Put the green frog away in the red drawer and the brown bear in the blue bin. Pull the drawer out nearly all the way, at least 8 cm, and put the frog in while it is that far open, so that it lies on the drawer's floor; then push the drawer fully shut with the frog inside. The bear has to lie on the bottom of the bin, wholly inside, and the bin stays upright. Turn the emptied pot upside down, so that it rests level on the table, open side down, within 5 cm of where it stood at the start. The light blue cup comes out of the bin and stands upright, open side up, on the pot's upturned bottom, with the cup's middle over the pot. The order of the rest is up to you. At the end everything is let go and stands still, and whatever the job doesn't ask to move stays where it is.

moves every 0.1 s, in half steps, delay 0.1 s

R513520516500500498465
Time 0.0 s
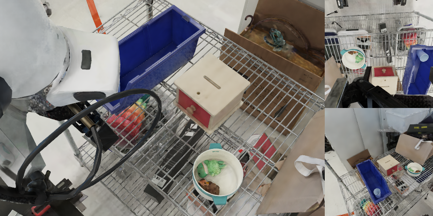C559 R471622319508597522428490569085e386542215

R526538529500500498465
R536558544501500496469
R542572554501500496478
R544578561499500496487
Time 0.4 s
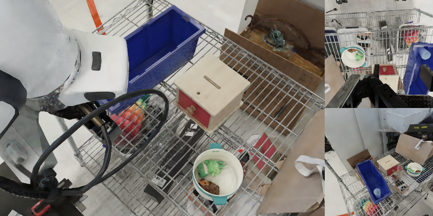C559 R474626323509597523429490569058e389541219

R533558548
R533556548499500496500
R539552551
R545554559501500494500
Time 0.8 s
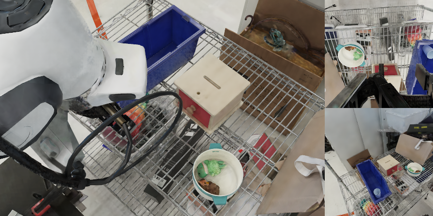C559 R479636328510597523428491569049e396539227

R539542549
R542548552500502494500
R546552555500502494500
R550558562500502494500
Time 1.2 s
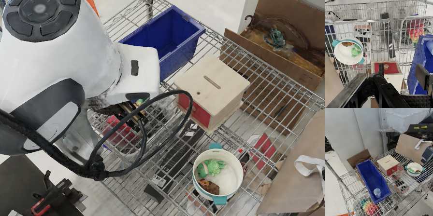C559 R484644335513596524428492569049e404538236

R541548550
R544552553499502496500
R548554555500502494500
R553558561500502492500
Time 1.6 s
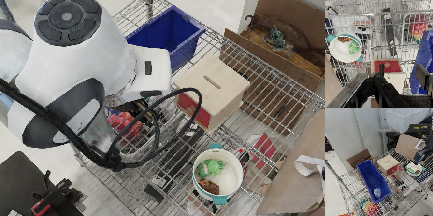C559 R489652342514596524428493569049e412539245

R543546550500502494500
R544550553
R548554555501502494500
R552560563501502494500
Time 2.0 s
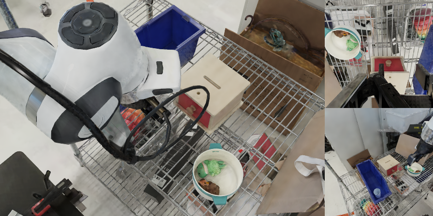C559 R494661348517596524428495569049e419541253

R542548552501502494500
R544552555
R547554557501502494500
R552560563501504494500
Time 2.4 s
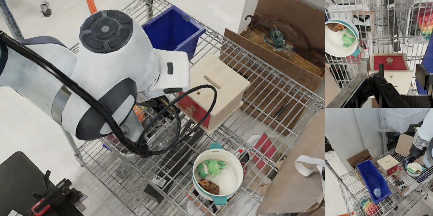C559 R499669354519595525428496570049e427545262

R544548553501504494500
R546554553501502494500
R548558554502502492500
R553564559500502492500
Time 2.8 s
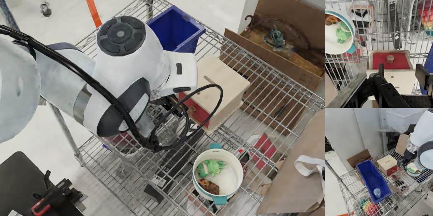C559 R504677361520595525429496570049e433551269

R543552548500502494500
R543558548500502494500
R542556546501502494500
R541556541502502492500
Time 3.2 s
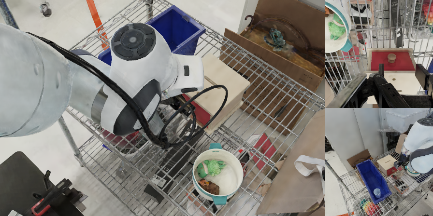C559 R509686366522594526429497570049e438557277

R538552538502502492500
R531540531500502494500
R526532527500502494500
R525522525
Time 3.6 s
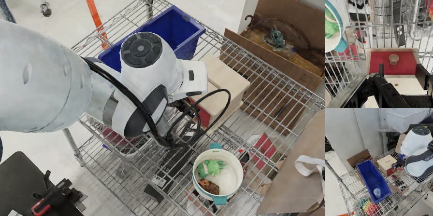C559 R513694370523594526429498571049e442564282

R522518520
R520516518
R519514515
R519514515
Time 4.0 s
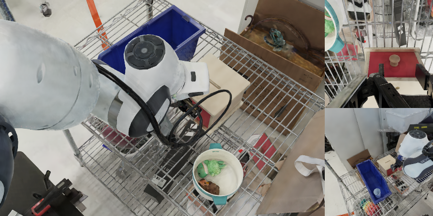C559 R514698372524594526429498571049e444567285

R517514515
R517512515
R514508512
R512502509
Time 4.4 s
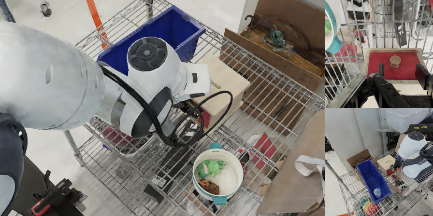C559 R515700373524594526429498571049e445569286

R511498507
R511494507
R511494507
R509496506
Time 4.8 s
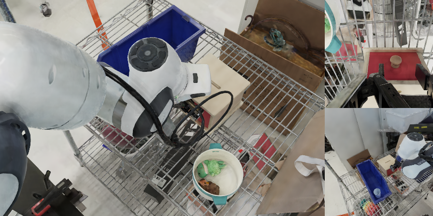C559 R516701373524593526429499571049e445570287

R505498503
hold
hold
hold
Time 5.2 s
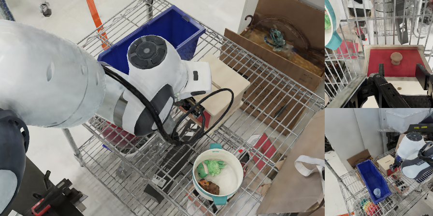C559 R517700374526593526430500571049e445570288

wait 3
R498514501
R495528503500502498500
R501548511
R510564517
R517572523
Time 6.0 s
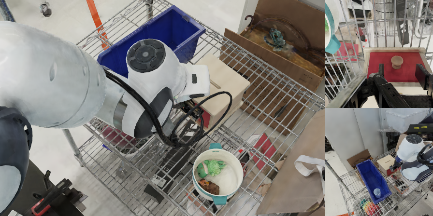C559 R516704374526593525430500572049e445572289

R523572524
R522550520
R517530515
R510510511
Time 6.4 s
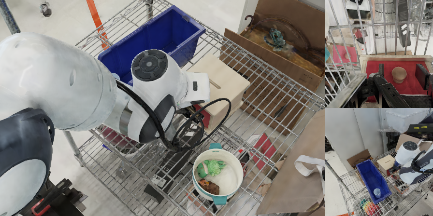C559 R518713376527593525430501571049e447580293

R507498506
R503496503
R502496500
hold
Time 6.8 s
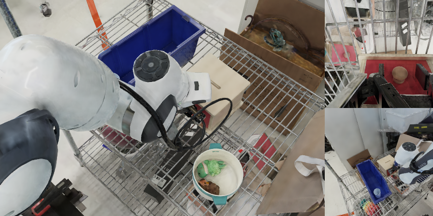C559 R519714378527593526430501571049e448581294

hold
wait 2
R499500498500500502460
R499500498500500502460
R499500498500500502460
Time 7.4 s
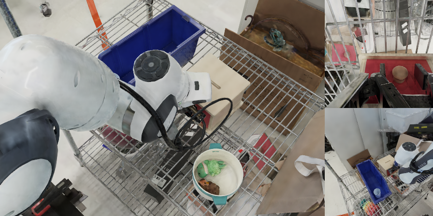C559 R519714378527593526430501572041e448581294

R498500500500500502463
R498500500500500502473
R498500500500500502476
R498500500500500502476
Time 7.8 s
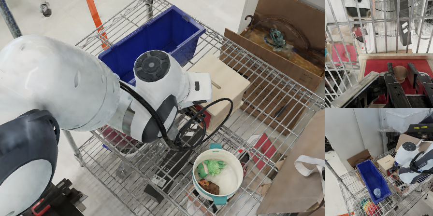C559 R519714378527593526430501572024e448581294

R498500500500500502476
hold
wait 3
R478500480
R460500463
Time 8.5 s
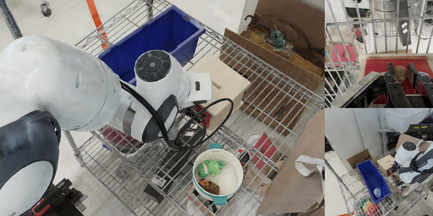C559 R519714378527593526431500572024e448581293

R442500444
R430500435
R427500432
R433498438
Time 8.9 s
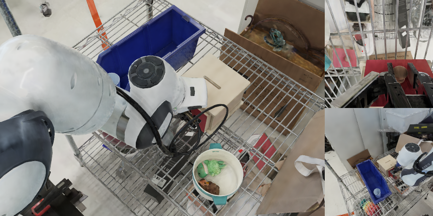C559 R516714374526593526430500572024e447579292

R440498445
R448498454
R454498461
R459498467
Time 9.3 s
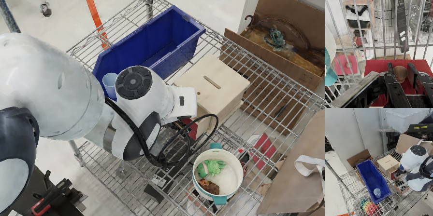C559 R509714367525593526430499571024e445574291

R464498470
R466498473
R466498473
R469498476
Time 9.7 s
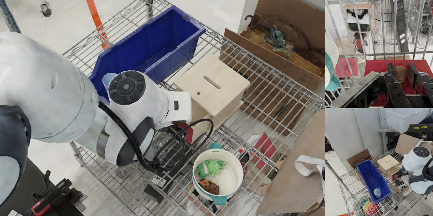C559 R507714365525593526430500571024e443572290

R472498479
R477498484
R481498487
R482498489
